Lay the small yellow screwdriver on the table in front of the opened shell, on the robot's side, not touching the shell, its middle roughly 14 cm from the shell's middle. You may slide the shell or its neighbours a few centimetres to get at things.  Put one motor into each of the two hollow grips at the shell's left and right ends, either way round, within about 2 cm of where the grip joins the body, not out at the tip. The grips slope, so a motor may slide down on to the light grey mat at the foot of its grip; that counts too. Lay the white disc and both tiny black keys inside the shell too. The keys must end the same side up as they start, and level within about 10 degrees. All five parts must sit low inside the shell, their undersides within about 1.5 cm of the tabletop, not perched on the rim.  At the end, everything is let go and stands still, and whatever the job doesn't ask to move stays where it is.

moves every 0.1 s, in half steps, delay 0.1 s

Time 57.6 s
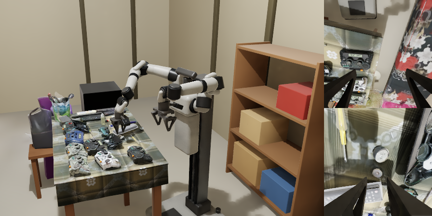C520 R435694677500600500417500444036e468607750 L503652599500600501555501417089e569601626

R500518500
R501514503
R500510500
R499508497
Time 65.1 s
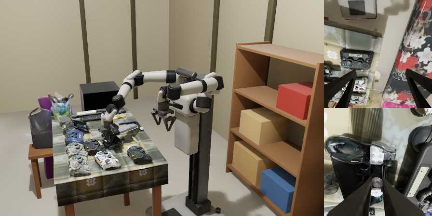C520 R424695648500600499416499445019e461619723 L503652599500600501555501417089e569601626

R501506503
R501502503
hold
hold
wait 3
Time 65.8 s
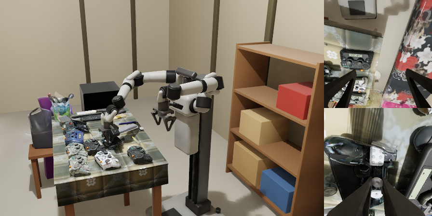C520 R424696648500600499417500445019e461619723 L503652599500600501555501417089e569601626

hold
hold
R500500500500500500514
R500500500500500500505
hold
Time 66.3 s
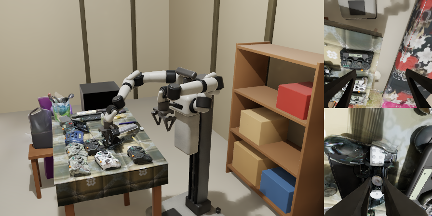C520 R424697648500600499417500445024e461619723 L503652599500600501555501417089e569601626

hold
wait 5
R500480500
R500462500
R508436510498498499500
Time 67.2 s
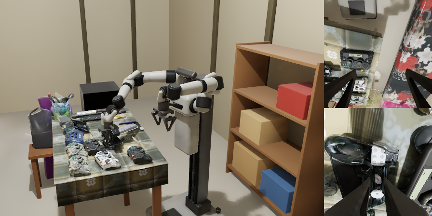C520 R424696648500600500417500445024e461618724 L503652599500600501555501417089e569601626

R517420518498496499500
R531440537500494500500
R546468547500494500500
R543486547
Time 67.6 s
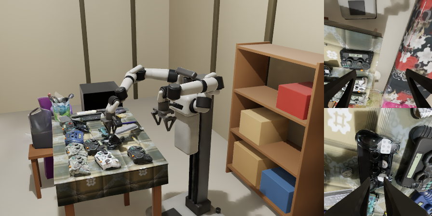C520 R428684652499600499419499442024e464611730 L503652599500600501555501417089e569601626

R535496549501498498500
R533498545
R532498538498498499500
R525498531
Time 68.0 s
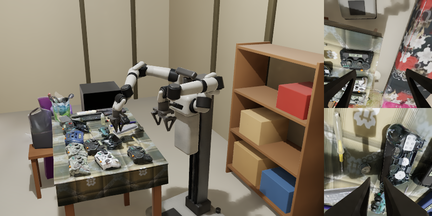C520 R436684661500600500421500439024e467607739 L503652599500600501555501417089e569601626

R516498520
R511506512500498500500
R510512507
R511516509
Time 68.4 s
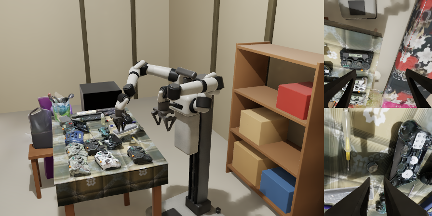C520 R439685665500600499421500439024e468606743 L503652599500600501555501417089e569601626

R508510505
R510510507
R509510508499498497500e493510510
R509510508e493510510
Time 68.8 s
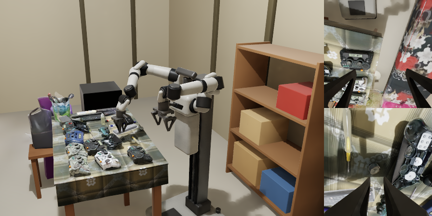C520 R440687666499600500422499438024e467607744 L503652599500600501555501417089e569601626

R507510507
R506504502
hold
hold
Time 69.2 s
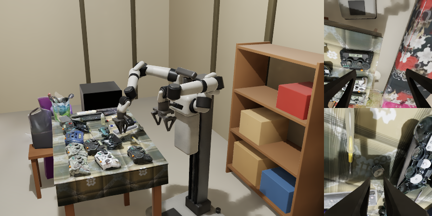C520 R441690667500600500422500438024e467608745 L503652599500600501555501417089e569601626

hold
hold
hold
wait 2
R497512501500500500518
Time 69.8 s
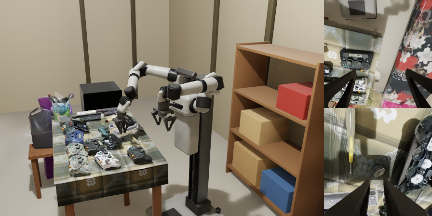C520 R441690668500600500422500438024e466608745 L503652599500600501555501417089e569601626

R494524501500500500518
R495530504500500500510
R494518501
R496516502
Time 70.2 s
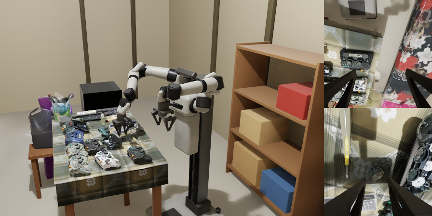C520 R440693667500600499422499438041e465610745 L503652599500600501555501417089e569601626

R497514501
R499516502
R499516502
R499514502
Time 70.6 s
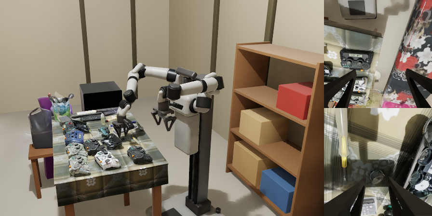C520 R440696668500600499422499438041e464611745 L503652599500600501555501417089e569601626

R498512499
R497512501
R497508501
R496504502
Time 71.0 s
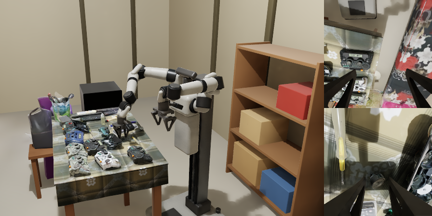C520 R441698667500600499422499438041e464612744 L503652599500600501555501417089e569601626

R496502502
R497502501
R497500501
hold
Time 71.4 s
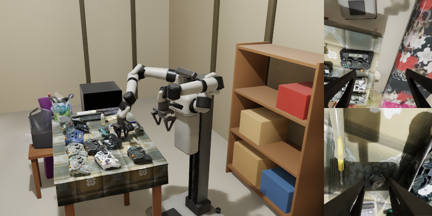C520 R440699668500600499422499438041e464613744 L503652599500600501555501417089e569601626

hold
R502500501501500498495
R502500501500500500495
R500500500500500500491
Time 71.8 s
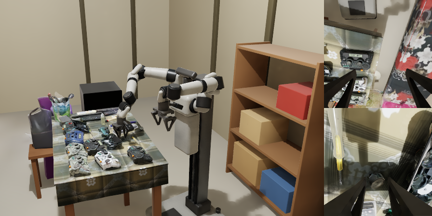C520 R440699668500600499422499438038e464613744 L503652599500600501555501417089e569601626

R503498499500498500491
R502498501500500500491
R500498500500500500491
R500498500500500500495
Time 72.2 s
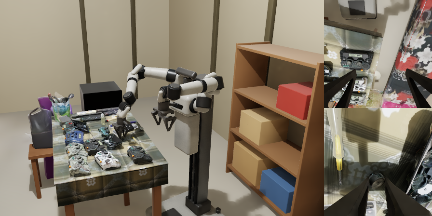C520 R440699668500600499422499438028e464613744 L503652599500600501555501417089e569601626

R501498498500500500495
R500498500500500500495
R500498500500500500505
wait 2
R500482500
R500464500
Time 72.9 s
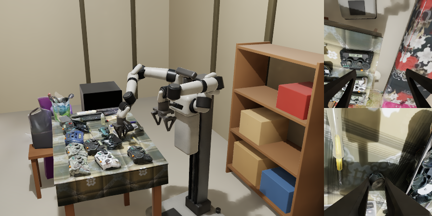C520 R440699668500600499422500438027e464612744 L503652599500600501555501417089e569601626

R495438497
R489420495500498500500
R464430481
R438452478499498502500
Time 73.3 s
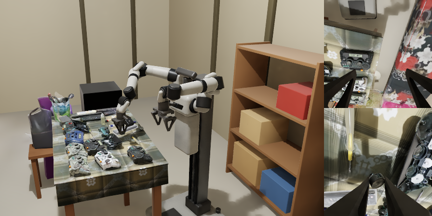C520 R440690668501600501422502437027e466608745 L503652599500600501555501417089e569601626

R448476485
R460496481498496499500
R458502477
R454502482
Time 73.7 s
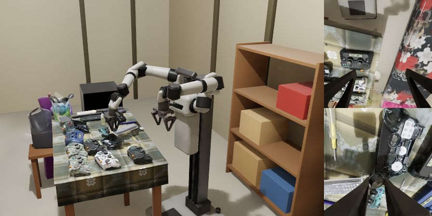C520 R429683665500600500423500436027e466608742 L503652599500600501555501417089e569601626

R465502487501498498500
R484500487
R490506489
R491510492
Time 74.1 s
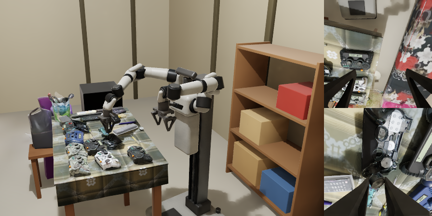C520 R421684662500600500423500436027e463611738 L503652599500600501555501417089e569601626

R487512494
R490508493
R493506493
R493504493
